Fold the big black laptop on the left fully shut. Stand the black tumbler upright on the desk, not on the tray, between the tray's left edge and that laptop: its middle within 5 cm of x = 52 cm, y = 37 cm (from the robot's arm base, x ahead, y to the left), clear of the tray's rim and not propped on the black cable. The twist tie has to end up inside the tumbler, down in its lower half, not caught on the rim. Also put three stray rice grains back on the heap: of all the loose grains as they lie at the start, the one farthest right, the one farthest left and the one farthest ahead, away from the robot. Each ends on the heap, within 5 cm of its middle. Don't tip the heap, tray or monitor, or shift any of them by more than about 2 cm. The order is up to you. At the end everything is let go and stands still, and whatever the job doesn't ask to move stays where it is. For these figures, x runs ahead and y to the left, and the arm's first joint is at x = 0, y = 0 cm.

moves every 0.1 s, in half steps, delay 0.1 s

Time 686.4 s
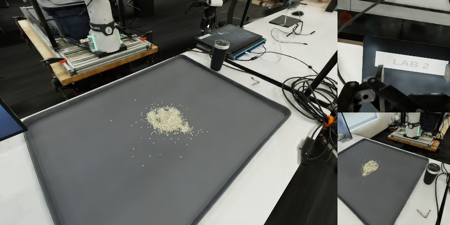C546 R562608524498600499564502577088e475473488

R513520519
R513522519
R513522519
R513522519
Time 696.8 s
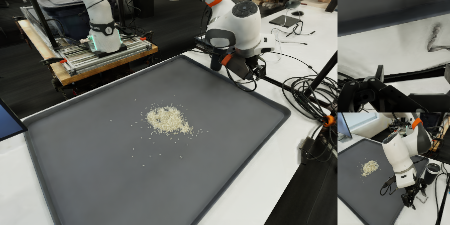C546 R597612414547584527452499588088e465506419

R460496514
R466496513
R472494511496500501500
R476494510
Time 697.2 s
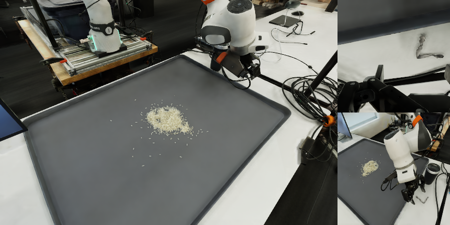C546 R592612415545585526452499588088e463502419

R480494509498502500500
R482494509498502500500
R484492508
R491492506
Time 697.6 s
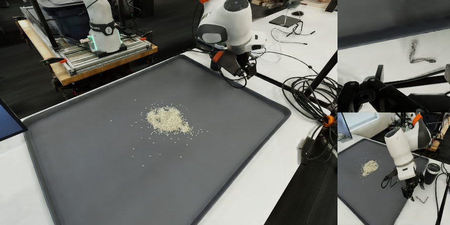C546 R588612416543586525452498588088e461499419

R497492505
R501492504
R505494505
R505494505
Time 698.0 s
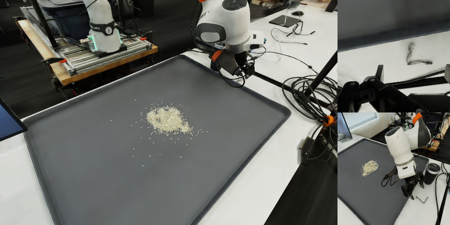C546 R587612416543587525452499588088e461498419

R505494505
R505494503
R503494503
R503496503
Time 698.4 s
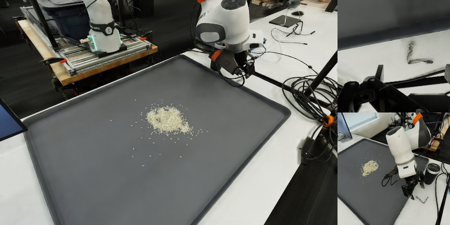C546 R587612416544587524453500588088e461498419

R503496503
hold
hold
hold
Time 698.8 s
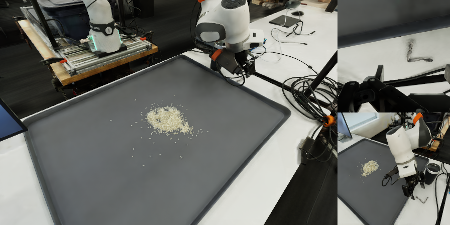C546 R587611417545586524453500588088e460498419

hold
hold
R500514500500500502460
R500526500500500502460
R502538500500500502460
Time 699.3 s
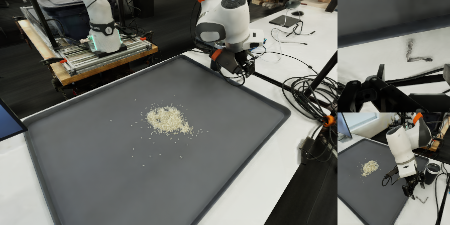C546 R587611417544586524453499588080e460498419

R502544500500500502460
R506544499500500500460
R510540498498500500469
R513536495498500499478
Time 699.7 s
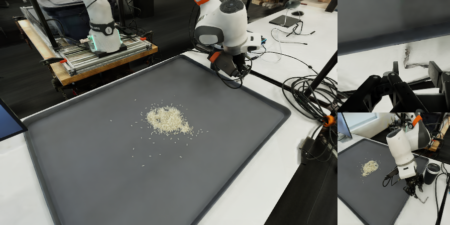C546 R586615418543587525453498588043e460499419

R515534494498500499487
R517530494
R518532491
R518534491
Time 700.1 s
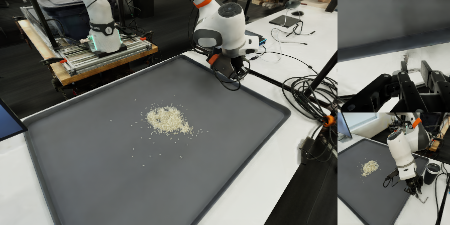C546 R585617418543587525453498588026e461501418

R518530489
R518526491
R518520491
R518518491
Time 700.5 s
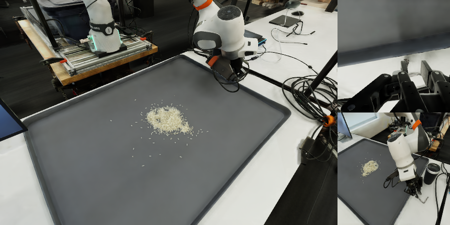C546 R585619418543587525453498588026e461502418

R518516489
R518516489
R516516492
R513512495
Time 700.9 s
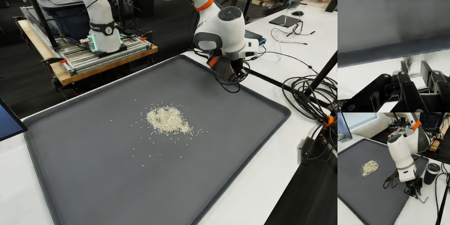C546 R587620417543587524453499588026e462503418

R508508498
hold
hold
R496498499
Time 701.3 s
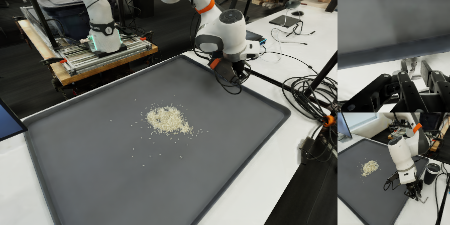C546 R588621417544587524453499588026e464505419

R496498499
R496498501
R496498501
R496498501
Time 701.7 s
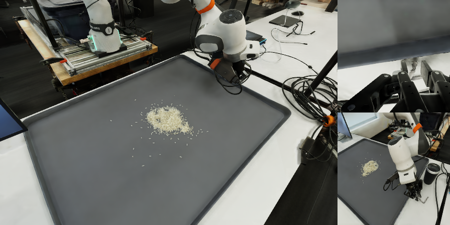C546 R588621417544587524453500588026e464505419

R496498501
R496498501
R496498501
R496498501500500500474
R496498501500500500474
R496498501500500500477
R496498501500500500487
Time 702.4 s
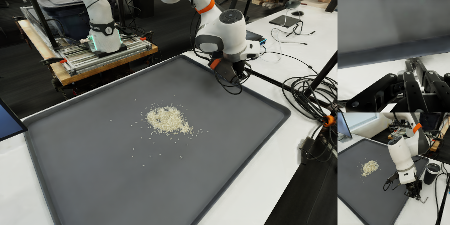C546 R588621417544586524453500588008e464505419

R497498503500500500492
R497498503500500500492
R497498503500500500492
R497498503
R497498503
R497498503
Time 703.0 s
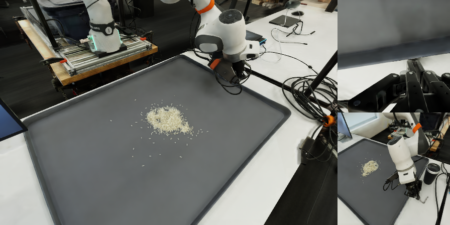C546 R588621417544586524453500588008e463505419

R497498503
hold
hold
hold
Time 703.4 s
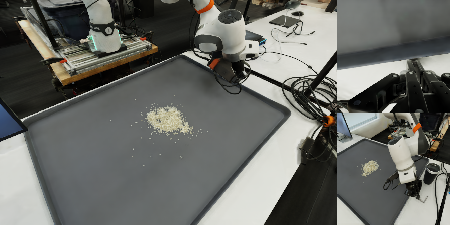C546 R587621417544586524452500588008e463504419

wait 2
R505452495
R508408492
R511368487
R506346484
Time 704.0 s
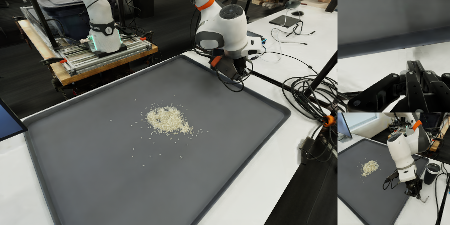C546 R589615416546586524452501588008e462502419

R499342490502502508492
R493344496504502507492
R482378509492508517492
R473410517482516525492
